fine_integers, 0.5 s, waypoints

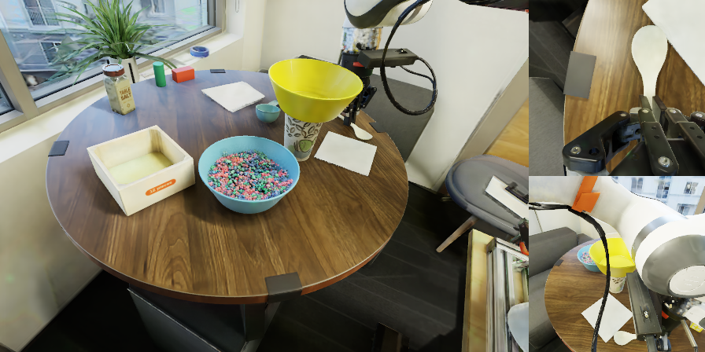R 536 -194 14, -21 15 -97, 56 83 1, 9. Camera 409 500 391, 34 -66 -67, -85 -53 9
53644,-19411,1429,-8439,-27677,-1198,942

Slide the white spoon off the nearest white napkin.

56047,-20663,3443,-16249,-24206,-2160,0
